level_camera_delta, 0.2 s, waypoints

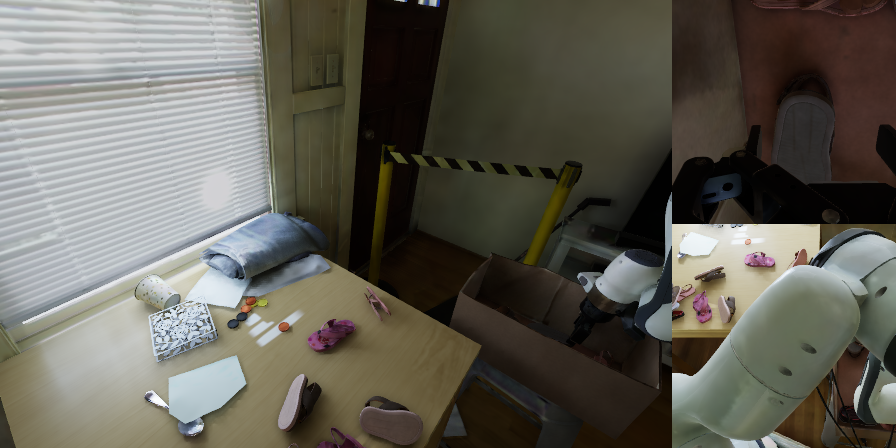R 757 790 684, 1 99 17, -68 13 -73, 85. Camera 754, 2 52 85, 100 -3 0

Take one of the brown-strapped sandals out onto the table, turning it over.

R496526503499500501499
